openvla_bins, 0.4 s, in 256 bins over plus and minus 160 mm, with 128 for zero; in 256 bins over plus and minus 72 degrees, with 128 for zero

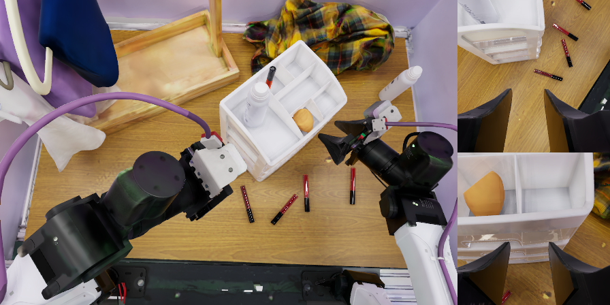R 232 -52 661, -60 -66 45, 79 -59 17, 45. L -20 45 519, 68 -28 68, 54 82 -20, 39. Camera 826, 1 -24 -97

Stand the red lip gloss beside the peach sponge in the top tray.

151 152 135 100 113 158 152 128 128 128 128 128 128 113
